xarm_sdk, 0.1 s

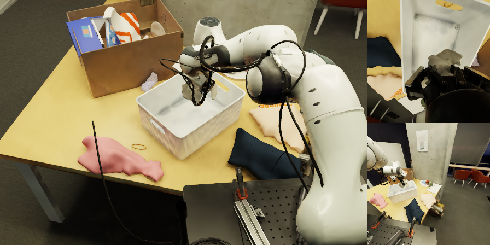R 754 258 201, 12 10 -99, 64 75 15, 56. Camera -291 347 1153, 67 -3 -74, -4 -100 0
arm.set_servo_cartesian([754.1, 257.7, 200.6, 171.3, 1.4, 139.2])
arm.set_gripper_position(537)

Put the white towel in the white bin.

arm.set_servo_cartesian([762.0, 257.6, 154.9, 170.3, 4.7, 138.0])
arm.set_gripper_position(160)
